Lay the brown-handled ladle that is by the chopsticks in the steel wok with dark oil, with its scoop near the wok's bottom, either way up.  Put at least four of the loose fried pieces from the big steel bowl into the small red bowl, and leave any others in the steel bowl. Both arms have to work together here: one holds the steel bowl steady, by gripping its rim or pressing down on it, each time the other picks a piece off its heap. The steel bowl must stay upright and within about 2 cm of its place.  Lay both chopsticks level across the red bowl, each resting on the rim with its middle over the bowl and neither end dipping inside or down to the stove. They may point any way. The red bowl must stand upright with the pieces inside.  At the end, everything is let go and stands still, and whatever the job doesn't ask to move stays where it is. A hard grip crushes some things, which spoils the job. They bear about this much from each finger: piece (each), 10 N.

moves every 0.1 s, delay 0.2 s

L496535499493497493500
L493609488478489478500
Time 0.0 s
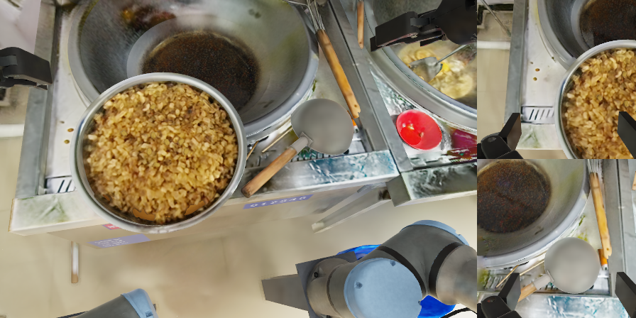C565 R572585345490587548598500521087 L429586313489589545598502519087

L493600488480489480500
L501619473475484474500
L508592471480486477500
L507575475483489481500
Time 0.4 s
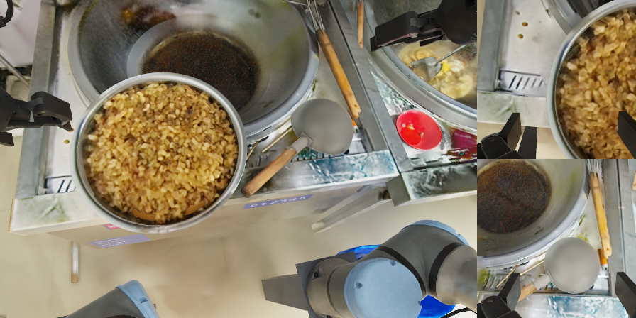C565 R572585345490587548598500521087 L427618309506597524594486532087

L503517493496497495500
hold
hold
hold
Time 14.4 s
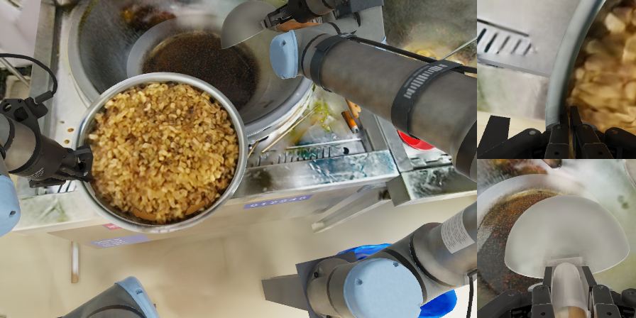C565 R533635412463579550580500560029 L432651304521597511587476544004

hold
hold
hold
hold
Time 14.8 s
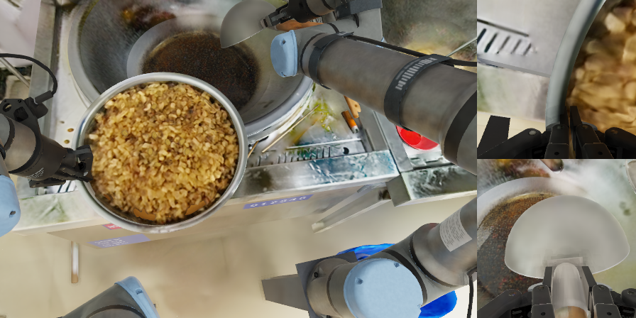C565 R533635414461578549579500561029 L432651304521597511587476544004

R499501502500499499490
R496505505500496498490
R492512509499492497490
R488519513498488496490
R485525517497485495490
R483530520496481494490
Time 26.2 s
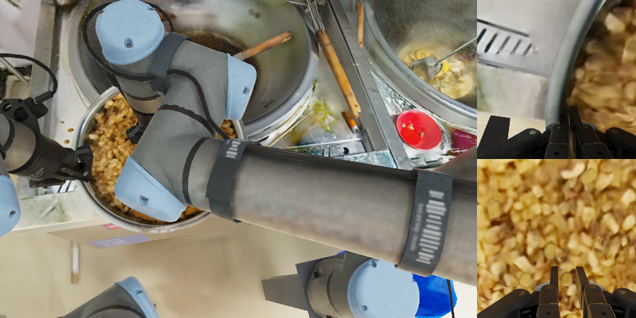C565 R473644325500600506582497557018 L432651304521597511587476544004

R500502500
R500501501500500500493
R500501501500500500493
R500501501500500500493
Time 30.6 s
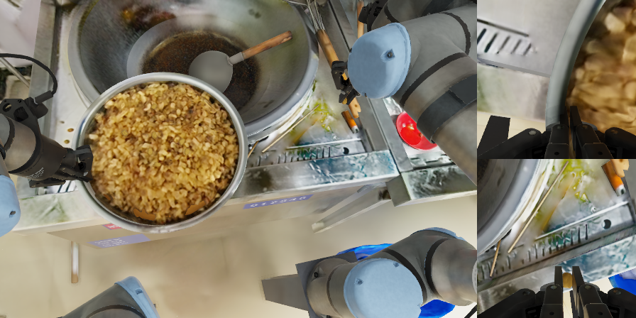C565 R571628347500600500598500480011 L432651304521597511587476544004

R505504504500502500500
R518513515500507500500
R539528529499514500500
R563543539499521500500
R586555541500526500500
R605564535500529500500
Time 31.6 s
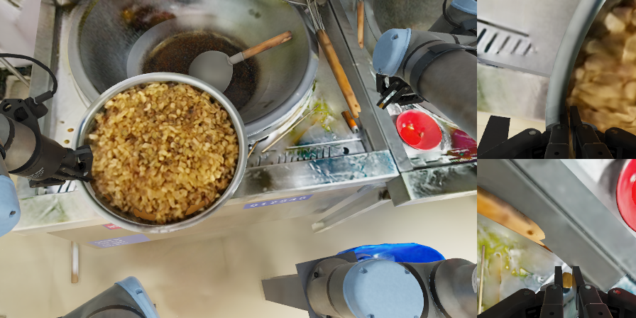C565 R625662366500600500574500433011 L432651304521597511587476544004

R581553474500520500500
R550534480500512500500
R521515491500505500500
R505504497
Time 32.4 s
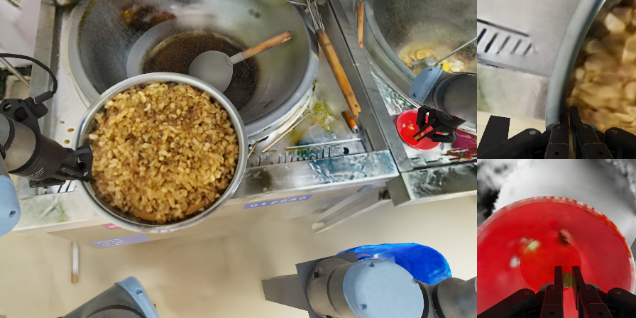C565 R657683357500600500553500416011 L432651304521597511587476544004

R500500500500500500507
R500500500500500500507
R500499500
hold
hold
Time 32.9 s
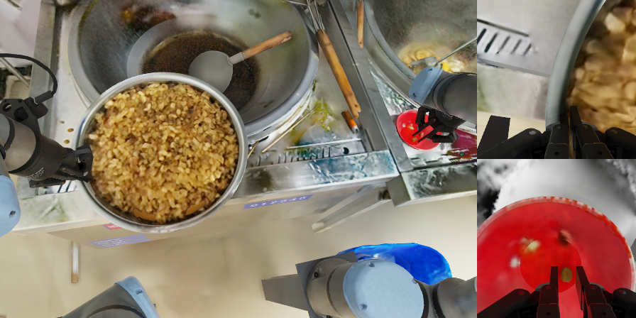C565 R657683357500600500553500416018 L432651304521597511587476544004

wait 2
R501489502
R502462505
R502429506
R501407503
R498409497
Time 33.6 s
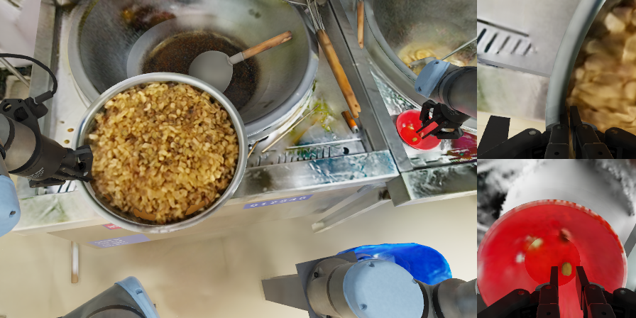C565 R658671358500600500553500416018 L432651304521597511587476544004

R497434494
R498469496
R499493499
hold
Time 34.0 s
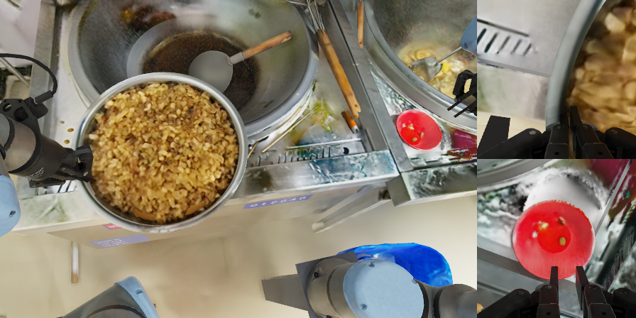C565 R658645357500600500553500416018 L432651304521597511587476544004

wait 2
R497501502
R487500509500497500500
R473499519500494500500
R456498529500490500500
R441497536500488499500
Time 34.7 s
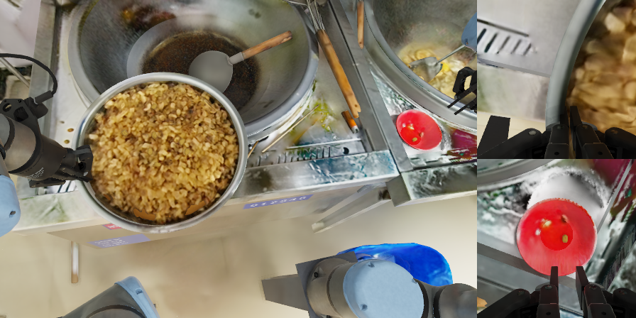C565 R653645360500600500556500417018 L432651304521597511587476544004

R426496540500485499500
R412495540500483499500
R400494538501481499500
R388494533501479499500
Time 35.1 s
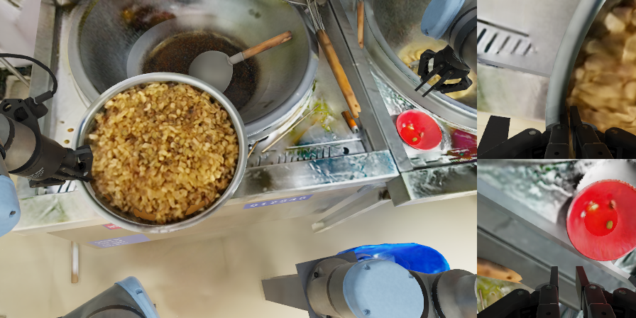C565 R628644374501600500570499429018 L432651304521597511587476544004

R378493526501478499500
R370494515500477499500
R364493504501476499500
R362493491501475499500
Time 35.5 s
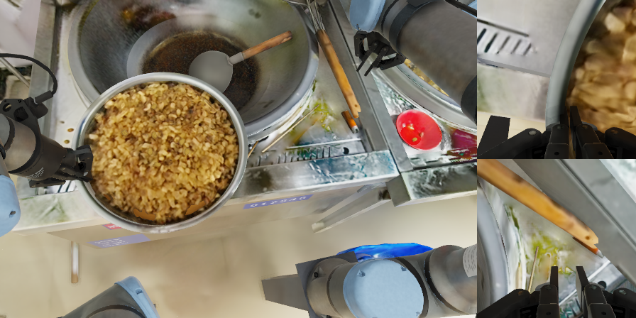C565 R584642384502600501587499451018 L432651304521597511587476544004

R363492478501475500500
R367493465501476500500
R373493454501476500500
R381493444501477499500
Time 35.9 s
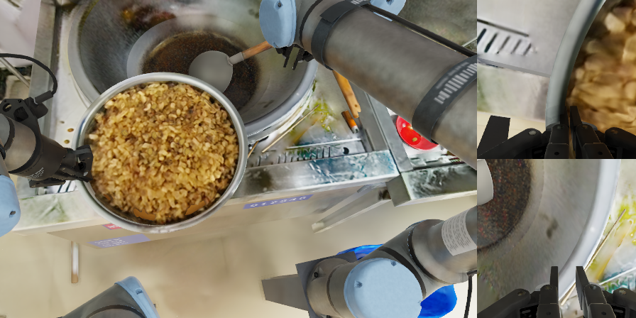C565 R533640377502600503598499480018 L432651304521597511587476544004

R392493438501478500500
R405494434501480500500
R418494434501481500500
R431495436501483500500
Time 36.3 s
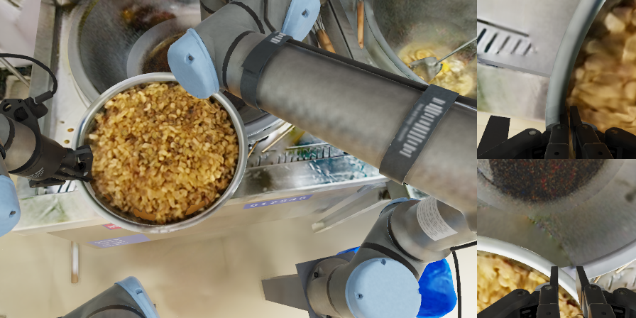C565 R492638355501600504600499509018 L432651304521597511587476544004

R444495442501486500500
R457496451501489500500
R470497463501492500500
R483498477500495500500
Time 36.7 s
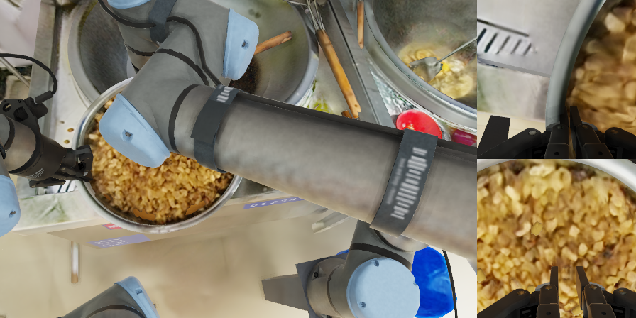C565 R470636333500600506596498528018 L432651304521597511587476544004

R493499490
R499500497
hold
hold
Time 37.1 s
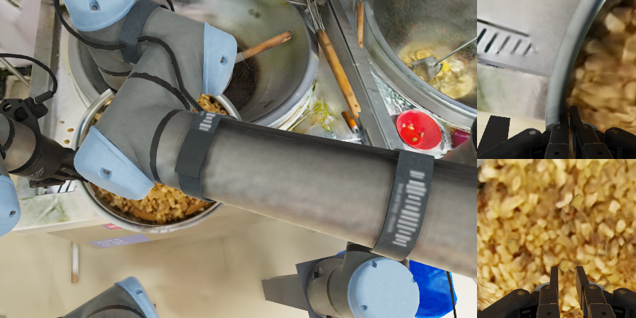C565 R466636328500600506595498532018 L432651304521597511587476544004

hold
R500506499
R500512499
R500517499
R500512499
R500512500
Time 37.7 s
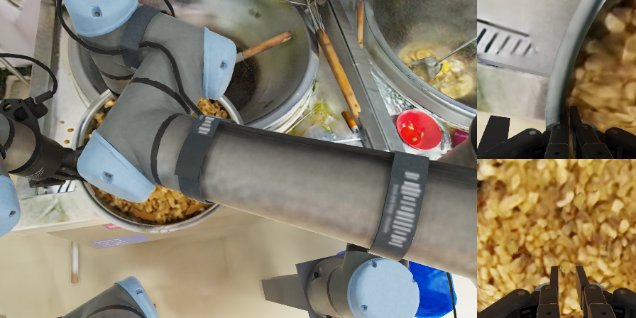C565 R465639328500600506595499532018 L432651304521597511587476544004

R500513500
R500513500
R501508500
R501505500
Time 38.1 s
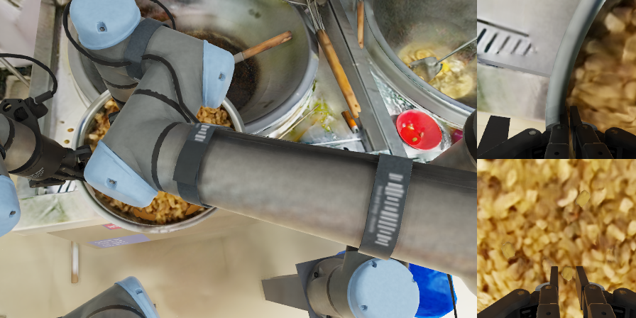C565 R465643328500600506595499532018 L432651304521597511587476544004

R501504500
R500502500
R500501501500500500493
R500501500500500500493
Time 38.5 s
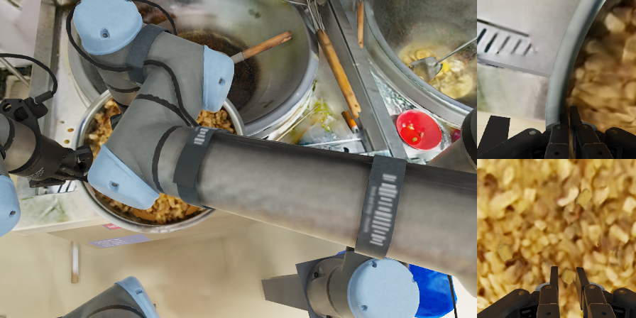C565 R465644328500600506595499532018 L432651304521597511587476544004

R500501500500500500493
hold
hold
hold
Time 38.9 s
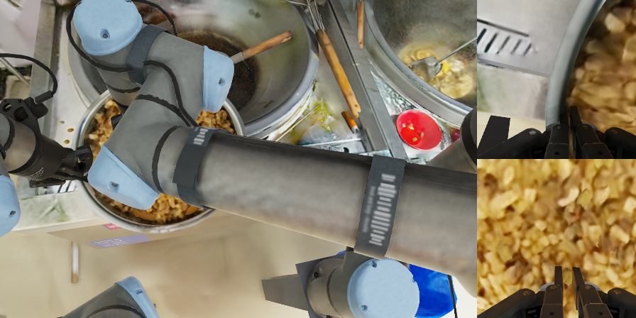C565 R465644328500600506595499532011 L432651304521597511587476544004

R501494500
R500488500
R500482501
R499482501
R500482501
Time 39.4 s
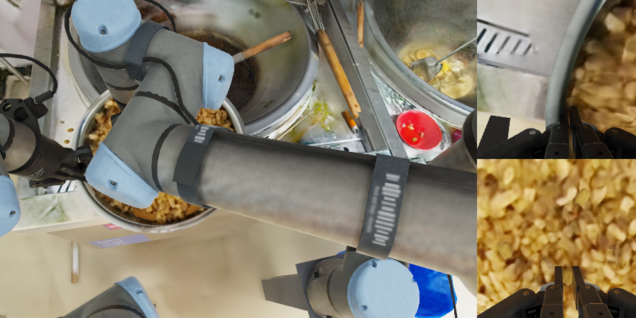C565 R466642327500600506595498532011 L432651304521597511587476544004

R500482500
R500481500
R500484500
R499490500
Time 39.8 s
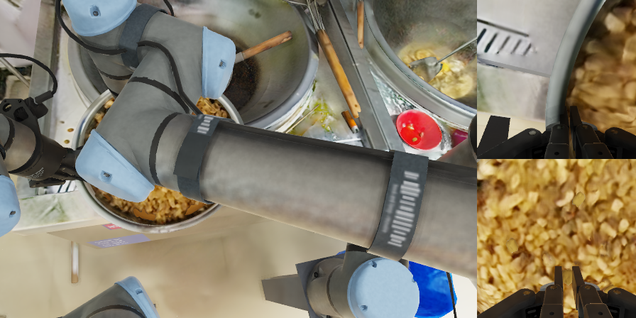C565 R466636328500600506595498532011 L432651304521597511587476544004

R499496500
R499498500
hold
hold
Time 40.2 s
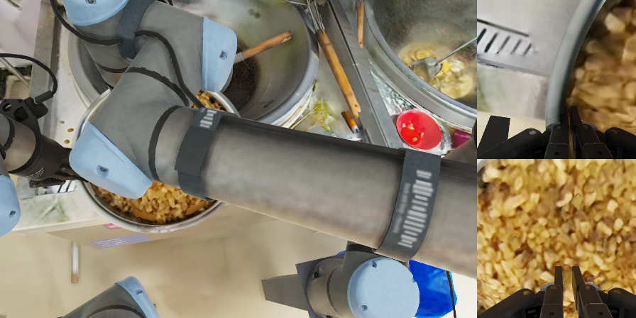C565 R466633328500600506595499532011 L432651304521597511587476544004

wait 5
R507500505500501500500
R526499519500506500500
R555499536499513500500
R584499548499520500500
R608500550498524500500
R625501546498528500500
R634503534498530501500
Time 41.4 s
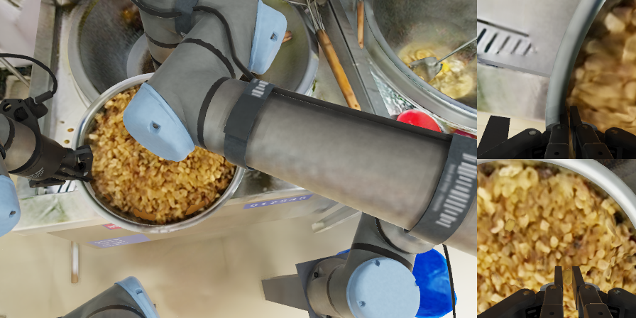C565 R492633343500600505599499511011 L432651304521597511587476544004

R635505520498530501500
R629506505498529501500
R615507494498527500500
R596507485498524500500
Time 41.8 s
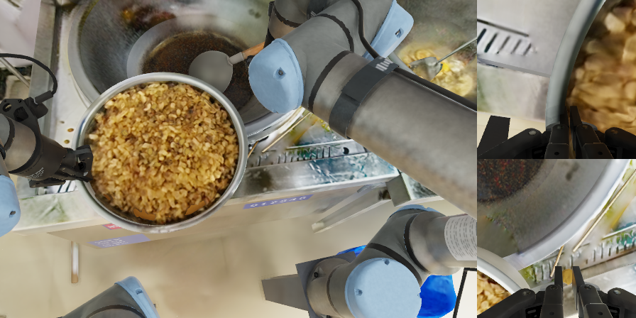C565 R541634353500600502596500473011 L432651304521597511587476544004

R572507483499518501500
R545505487499511501500
R520503494500505500500
R505502498
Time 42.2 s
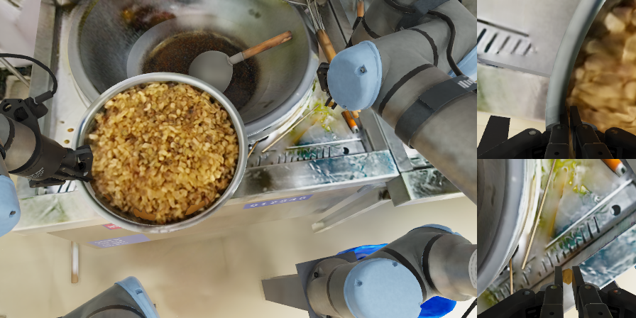C565 R570636348500600501587501450011 L432651304521597511587476544004

R501502499
hold
hold
hold
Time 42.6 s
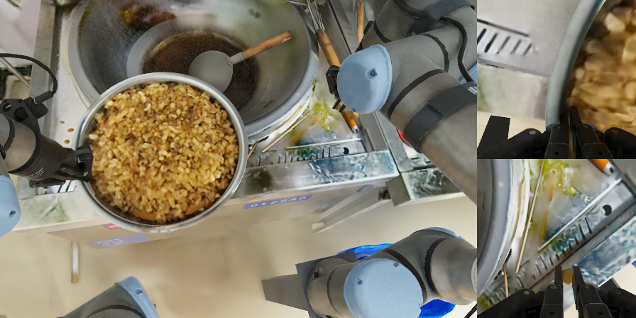C565 R571636347500600500586500449011 L432651304521597511587476544004

R505504504499501500500
R518510516499506500500
R539520531500514500500
R563531543500521500500
R586543546500526500500
R606553541500529500500
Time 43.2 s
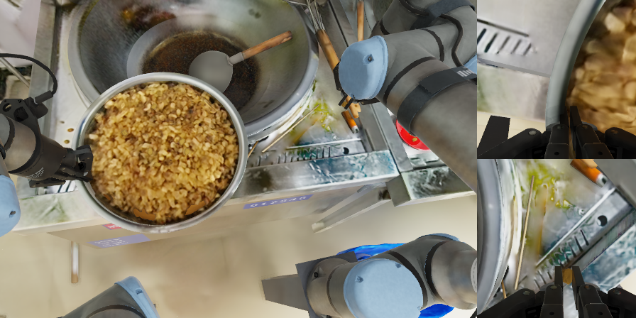C565 R583643357500600500578500437011 L432651304521597511587476544004

R621561529500531500500
R628566514500530500500
R624566499500528500500
R609561486500524500500
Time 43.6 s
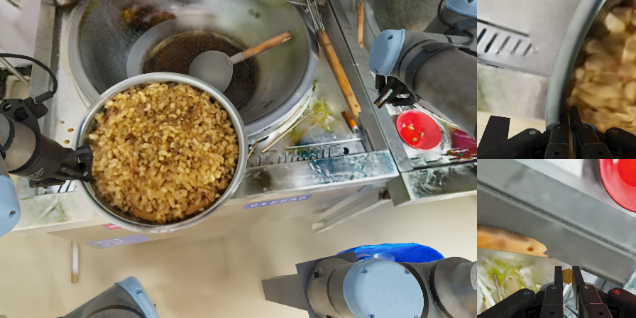C565 R625664369500600500548500412011 L432651304521597511587476544004

R586549481500519500500
R555532484500512500500
R524514492500506500500
R506503498
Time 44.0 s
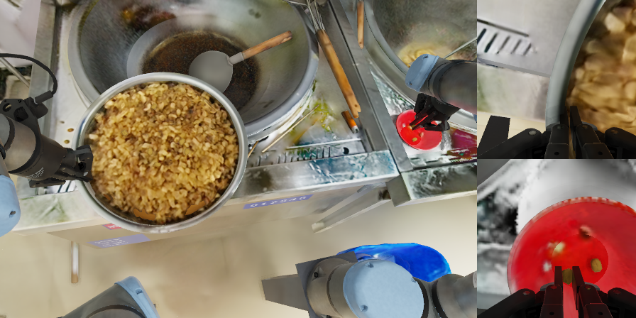C565 R659683363500600500525500403011 L432651304521597511587476544004

hold
hold
hold
R501500500500500500507
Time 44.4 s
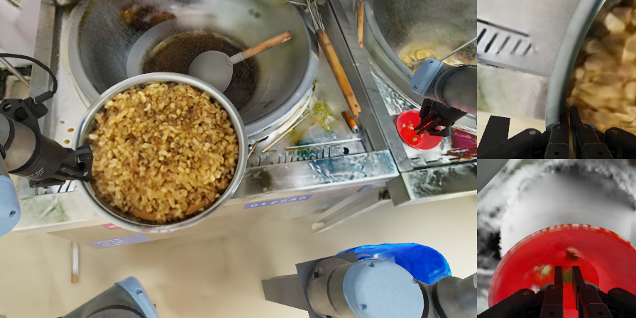C565 R660684363500600500523500403011 L432651304521597511587476544004

R501500500500500500507
R500499500500500500507
hold
hold
hold
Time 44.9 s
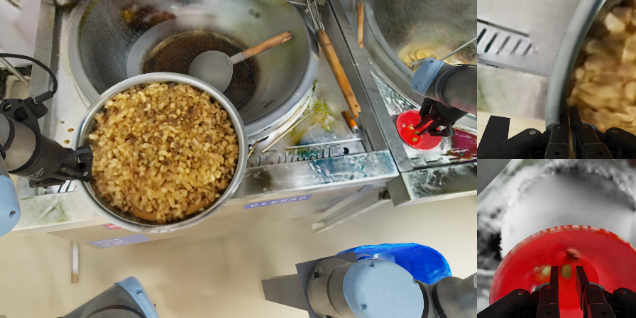C565 R660683363500600500523500403018 L432651304521597511587476544004

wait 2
R501490502
R502469505
R503441507
R502419504
R500411499
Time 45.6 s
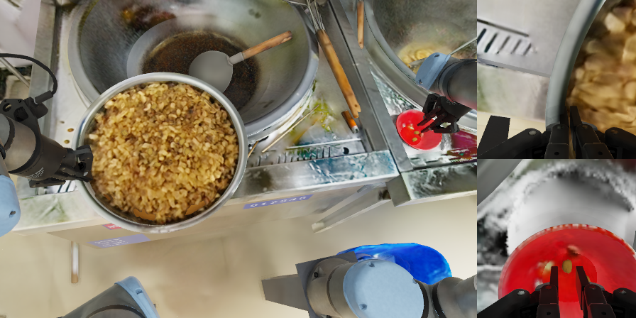C565 R661674364500600500523500403018 L432651304521597511587476544004

R498420495
R497445494
R498475497
R499494499
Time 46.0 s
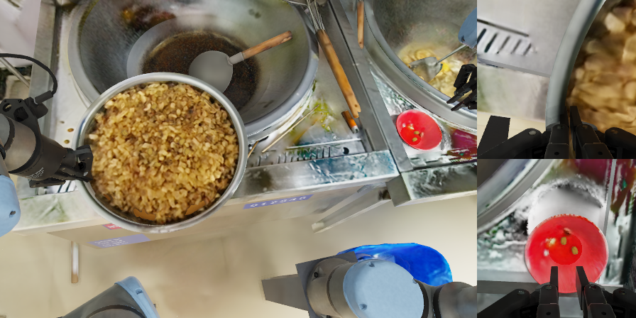C565 R660645363500600500523500403018 L432651304521597511587476544004

hold
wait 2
R496500504500499500500
R485500512500496501500
R467499525500493501500
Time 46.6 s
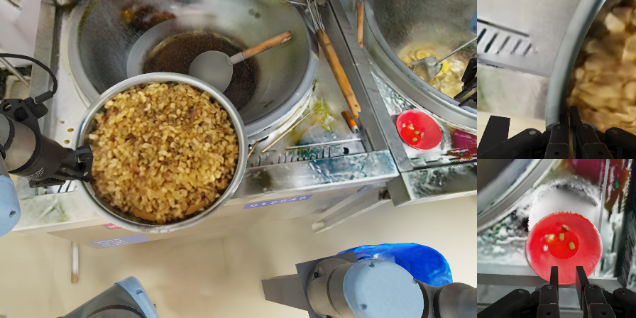C565 R660643363500600500523500403018 L432651304521597511587476544004

R447499537499489501500
R428498546499486501500
R410498549499483502500
R393497549499480502500
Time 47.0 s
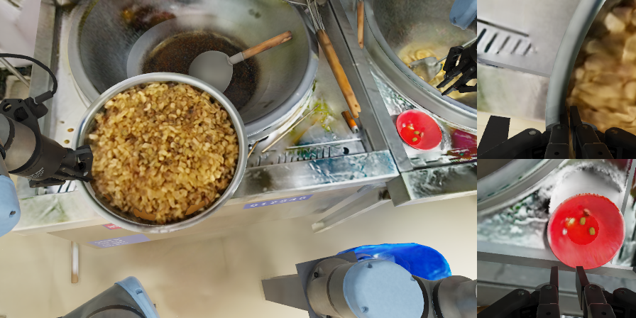C565 R643642375499600499535500406018 L432651304521597511587476544004

R377497545498478502500
R363497537498476501500
R352497525498475501500
R345496511498474501500
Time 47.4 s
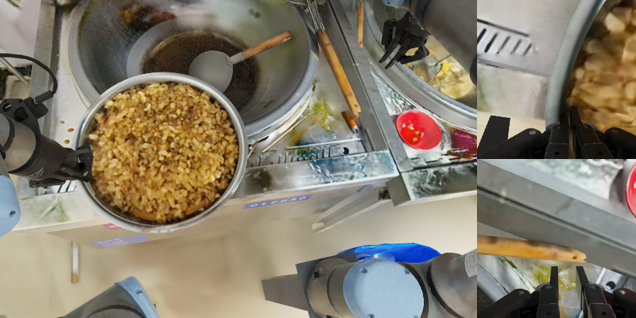C565 R599641392497600497559499419018 L432651304521597511587476544004

R342496496497474501500
R400498492498484501500
R402498482498484501500
R391498470498482501500
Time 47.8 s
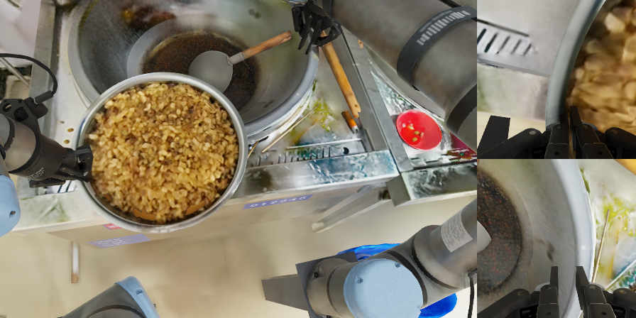C565 R545639393497600494581498441018 L432651304521597511587476544004

R404498473498483500500
R413499467498485500500
R407498456498483500500
R381497436498479500500
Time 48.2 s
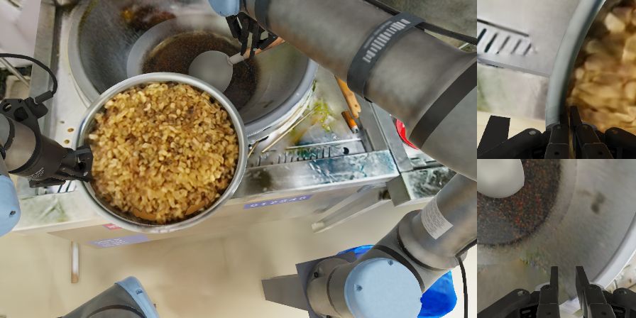C565 R515638384498600491590498457018 L432651304521597511587476544004

R400498435498481499500
R417498438498483499500
R435499446498486499500
R454499458499490500500
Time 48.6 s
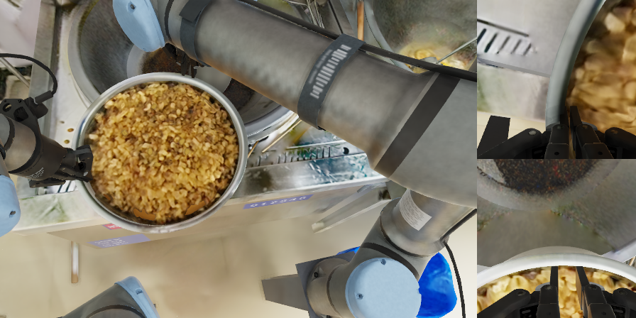C565 R475637360501599489598497482018 L432651304521597511587476544004

R473500474499494500500
R489501489
R497501497
hold
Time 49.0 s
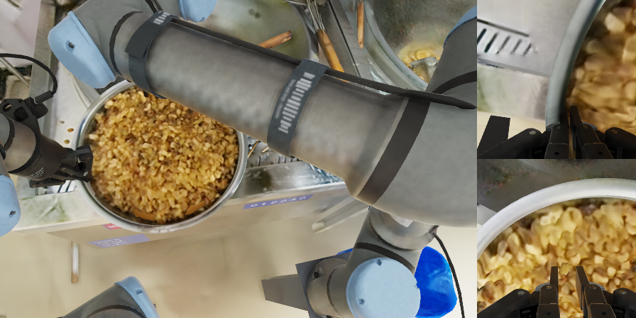C565 R463636349502599488600497491018 L432651304521597511587476544004

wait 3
R501505498500506499500
R501510497500512498500
R502513495501517498500
R501512495501516498500
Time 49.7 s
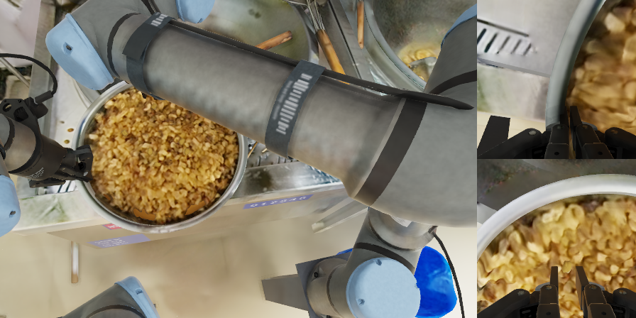C565 R463638348503599487599495485018 L432651304521597511587476544004

R501513496500510499500
R501513497500504499500
R501511498
R501508499
